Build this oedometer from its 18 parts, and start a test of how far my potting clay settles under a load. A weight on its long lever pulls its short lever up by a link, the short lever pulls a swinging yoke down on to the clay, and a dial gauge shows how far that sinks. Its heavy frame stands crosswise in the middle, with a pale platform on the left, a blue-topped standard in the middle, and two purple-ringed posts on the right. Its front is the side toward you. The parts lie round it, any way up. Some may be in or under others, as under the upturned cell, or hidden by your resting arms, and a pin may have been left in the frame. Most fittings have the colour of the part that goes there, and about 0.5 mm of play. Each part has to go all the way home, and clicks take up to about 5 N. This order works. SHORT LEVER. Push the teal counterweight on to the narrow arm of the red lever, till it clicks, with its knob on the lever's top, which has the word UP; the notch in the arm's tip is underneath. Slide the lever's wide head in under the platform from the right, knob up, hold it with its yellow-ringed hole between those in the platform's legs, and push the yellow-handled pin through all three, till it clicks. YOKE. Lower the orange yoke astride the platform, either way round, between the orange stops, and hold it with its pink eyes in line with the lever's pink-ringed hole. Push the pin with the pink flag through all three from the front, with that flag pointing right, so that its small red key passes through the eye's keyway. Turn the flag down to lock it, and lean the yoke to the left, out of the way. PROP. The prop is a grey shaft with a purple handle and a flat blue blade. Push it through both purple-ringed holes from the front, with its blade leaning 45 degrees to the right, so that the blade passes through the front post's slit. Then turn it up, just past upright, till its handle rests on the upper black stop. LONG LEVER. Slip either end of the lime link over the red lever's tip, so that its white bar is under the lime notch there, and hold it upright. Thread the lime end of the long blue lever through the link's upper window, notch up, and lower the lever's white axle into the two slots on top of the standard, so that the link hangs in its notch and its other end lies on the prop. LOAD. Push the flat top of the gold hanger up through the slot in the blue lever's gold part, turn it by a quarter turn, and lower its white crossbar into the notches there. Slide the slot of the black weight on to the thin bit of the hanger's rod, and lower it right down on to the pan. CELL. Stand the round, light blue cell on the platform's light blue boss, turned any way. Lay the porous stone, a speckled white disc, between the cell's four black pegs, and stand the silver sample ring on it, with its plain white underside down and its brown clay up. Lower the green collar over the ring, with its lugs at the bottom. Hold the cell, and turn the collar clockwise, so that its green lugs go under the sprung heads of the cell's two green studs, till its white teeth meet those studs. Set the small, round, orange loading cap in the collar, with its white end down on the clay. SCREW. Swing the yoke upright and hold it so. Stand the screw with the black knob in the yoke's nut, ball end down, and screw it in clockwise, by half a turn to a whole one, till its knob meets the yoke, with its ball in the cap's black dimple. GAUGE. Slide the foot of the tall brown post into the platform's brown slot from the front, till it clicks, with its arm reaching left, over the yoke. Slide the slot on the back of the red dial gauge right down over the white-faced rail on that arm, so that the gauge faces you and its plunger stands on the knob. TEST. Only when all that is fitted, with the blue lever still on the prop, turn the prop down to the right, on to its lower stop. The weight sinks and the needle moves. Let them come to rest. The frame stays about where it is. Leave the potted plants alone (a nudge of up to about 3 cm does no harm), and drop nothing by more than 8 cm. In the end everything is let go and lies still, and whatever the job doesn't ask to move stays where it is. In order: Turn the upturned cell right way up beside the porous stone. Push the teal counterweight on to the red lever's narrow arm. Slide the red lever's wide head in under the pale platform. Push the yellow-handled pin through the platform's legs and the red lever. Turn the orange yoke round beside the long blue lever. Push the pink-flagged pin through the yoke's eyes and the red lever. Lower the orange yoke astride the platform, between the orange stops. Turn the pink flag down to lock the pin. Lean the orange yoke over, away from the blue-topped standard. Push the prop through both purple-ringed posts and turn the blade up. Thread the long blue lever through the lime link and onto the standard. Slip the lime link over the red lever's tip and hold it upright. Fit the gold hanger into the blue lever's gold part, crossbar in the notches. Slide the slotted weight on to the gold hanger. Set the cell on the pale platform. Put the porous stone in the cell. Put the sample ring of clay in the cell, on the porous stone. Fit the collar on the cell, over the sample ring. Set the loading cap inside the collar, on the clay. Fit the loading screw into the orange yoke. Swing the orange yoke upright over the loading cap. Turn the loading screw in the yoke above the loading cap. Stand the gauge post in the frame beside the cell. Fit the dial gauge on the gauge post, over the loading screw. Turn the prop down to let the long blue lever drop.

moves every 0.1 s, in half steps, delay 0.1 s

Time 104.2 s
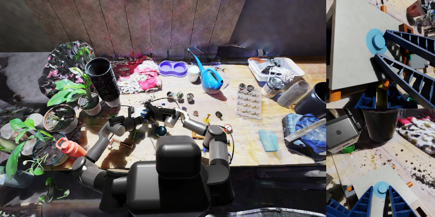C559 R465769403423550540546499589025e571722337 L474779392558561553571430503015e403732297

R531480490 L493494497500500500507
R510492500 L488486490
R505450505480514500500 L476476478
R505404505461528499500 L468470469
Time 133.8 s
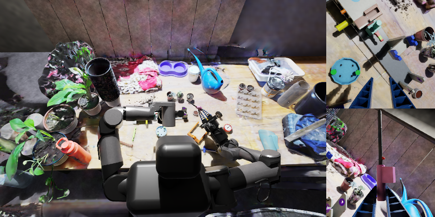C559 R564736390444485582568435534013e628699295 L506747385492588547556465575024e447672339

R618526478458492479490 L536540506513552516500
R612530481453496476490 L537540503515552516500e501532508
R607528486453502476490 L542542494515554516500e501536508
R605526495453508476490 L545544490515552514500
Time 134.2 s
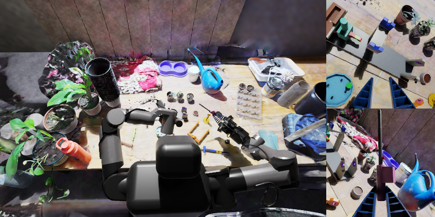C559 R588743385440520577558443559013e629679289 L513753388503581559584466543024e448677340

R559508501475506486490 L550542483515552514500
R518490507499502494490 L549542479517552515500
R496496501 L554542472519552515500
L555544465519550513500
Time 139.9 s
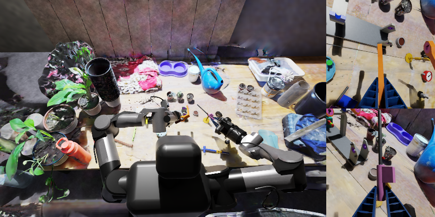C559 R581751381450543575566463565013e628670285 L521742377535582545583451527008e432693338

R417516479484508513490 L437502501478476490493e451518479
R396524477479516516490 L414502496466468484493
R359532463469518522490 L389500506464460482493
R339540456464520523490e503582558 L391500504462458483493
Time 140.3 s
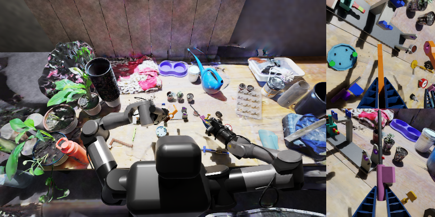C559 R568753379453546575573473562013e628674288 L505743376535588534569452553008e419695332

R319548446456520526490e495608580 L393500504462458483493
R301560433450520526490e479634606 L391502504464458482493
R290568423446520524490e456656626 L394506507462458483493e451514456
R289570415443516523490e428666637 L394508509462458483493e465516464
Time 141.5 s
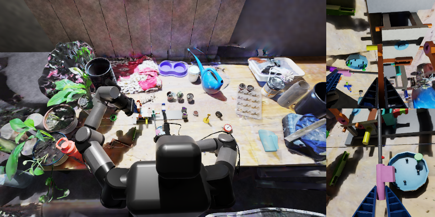C559 R490773359457571556590537523013e584730327 L464752392550586502499498600008e413701328

R379524472475518517490e383548483
R381526471475518517490e388540476
R429516481484510511490
R479504494
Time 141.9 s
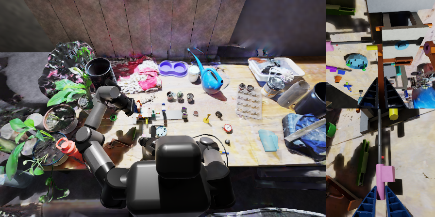C559 R467778353455575549587549505013e563739325 L464752392550586502499499600008e413701328

hold
hold
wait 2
L502500500500500498493
hold
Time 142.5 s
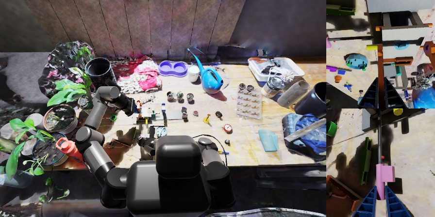C559 R466778353454575548586550504013e561739325 L464752392551586502499499600008e413701328

hold
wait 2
L500504500
L500508500
L498510502
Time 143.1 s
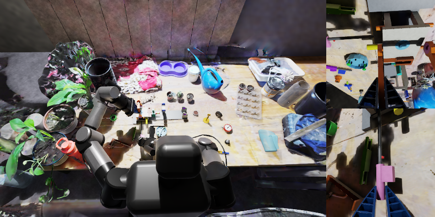C559 R466779353454575548586550504013e561739325 L464753392551586502499499600008e413701328

L498510502
L500510500
L500510500
L500512500
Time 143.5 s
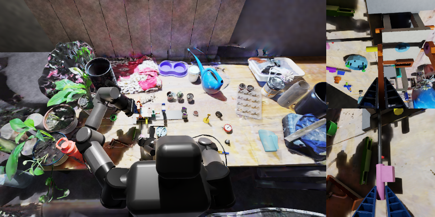C559 R466779353454575548586550504013e561739325 L464754393551586502499499600008e413702328

L500516500
L498512500
L500512500
L500514500
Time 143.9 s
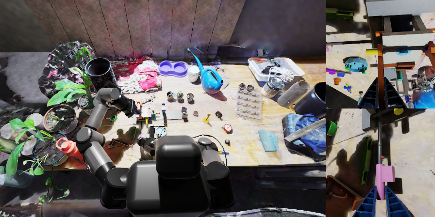C559 R466779353454575548586550504013e561739325 L464756393551586502499499600008e413703328

L500514498
L500514500
L500514500
L500512500
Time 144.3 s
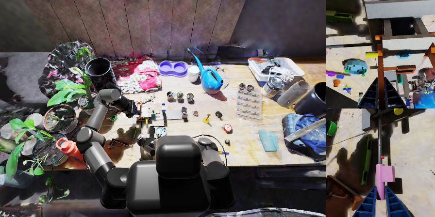C559 R466779353454575548586550504013e561739325 L464759392551586502499499600008e413704327

L500514500
L502514500
L502514500
L504512499
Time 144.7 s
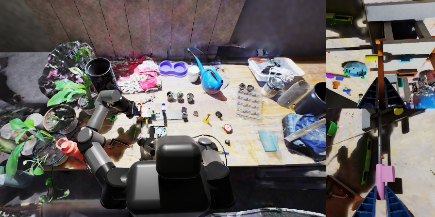C559 R466779353454575548586550504013e561739325 L465761392551586502499499600008e414705327

L506512501
L506512501
L506512499
L504512499
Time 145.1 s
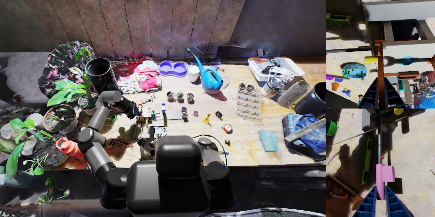C559 R466779353454575548586550504013e561739325 L466763393551586502499499600008e414706328

L504508499
hold
hold
hold
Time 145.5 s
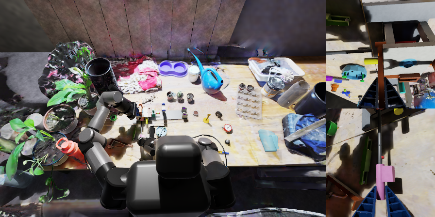C559 R466779353454575548586550504013e561739325 L466764393551586502499499600008e414706328

R501502504500500502490
R500502510
R503502516501502504490
R504502509
R505502505
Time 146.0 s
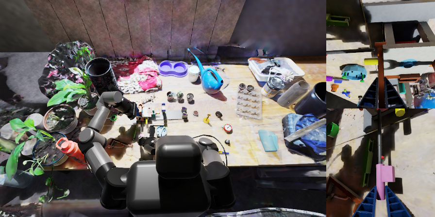C559 R465779354453574548585552504013e562739325 L466765393551586502499499600008e414706328

Re501492508
hold
hold
hold
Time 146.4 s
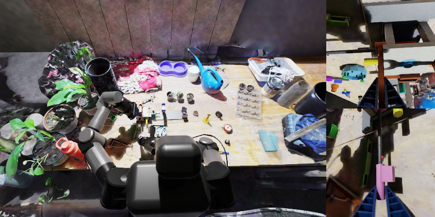C559 R465779355453574548585552503013e562739325 L466765393551586502499499600008e414707328

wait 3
R500500502
R501500506
R502500510
R500500512
R500498512
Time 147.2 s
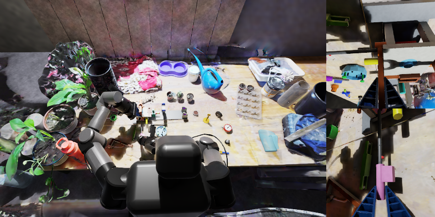C559 R466779356453574548585552504013e563738326 L466765393551586502499499600008e414707328

R500498512e503484514
R501498514e503484516
R501498514
R500500512
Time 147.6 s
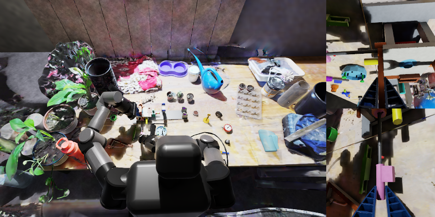C559 R466779358453574548585552504013e563736328 L466765393551586502499499600008e414707328

R501500514
R499498514
R499498514
R499498514
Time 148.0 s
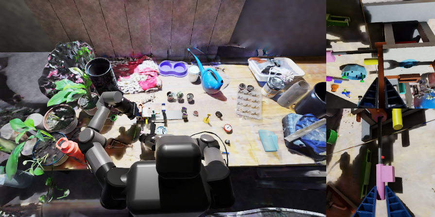C559 R466779360453574548585552504013e563735328 L466765393551586502499499600008e414707328

R499500514
R500500510e500486512
R500498510e500484512
R500498512
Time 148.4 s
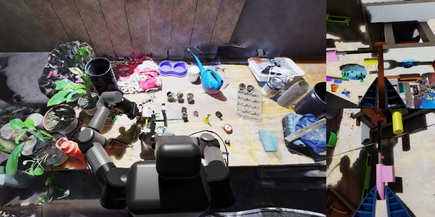C559 R465779363453574548585553503013e563734330 L466765393551586502499499600008e414707328

R501500514
R499500514
R499498514
R500498512
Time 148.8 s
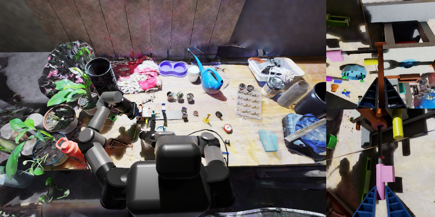C559 R465779365453574548585552504013e563733331 L466765393551586502499499600008e414707328

R499498514
R499498516
R499498516
R499498516
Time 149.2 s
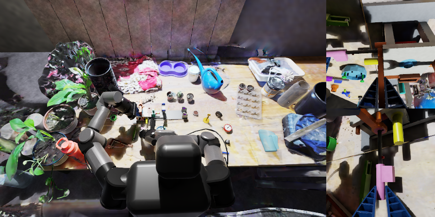C559 R465779367453574548585552504013e563732331 L466765393551586502499499600008e414707328

R501498514
R501498514e500486510
R499498516e500484510
R499498516
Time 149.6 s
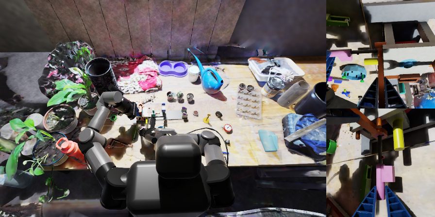C559 R465779370453574548585552503013e563730332 L466765393551586502499499600008e414707328

R501498514
R501498514
R499498516
R499498516
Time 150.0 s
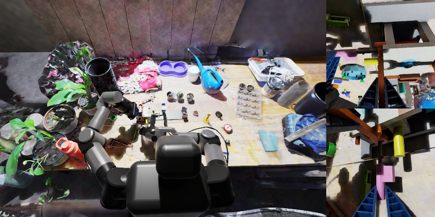C559 R465779372453574548585552504013e563729333 L466765393551586502499499600008e414707328

R499498514
R499498514
R499498514
R499498514
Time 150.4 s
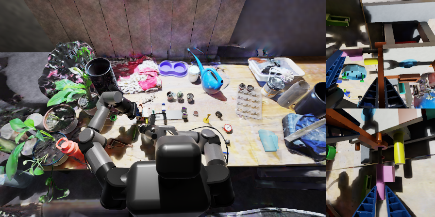C559 R465779375453574548585552504013e563728334 L466765393551586502499499600008e414707328

R499498514
R499500514
R498500513
R498498511
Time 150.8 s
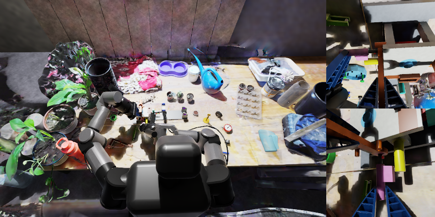C559 R465779378453574548585552504013e563728334 L466765393551586502499499600008e414707328

R500498510e497488507
R500498510
R500498510
R498500513
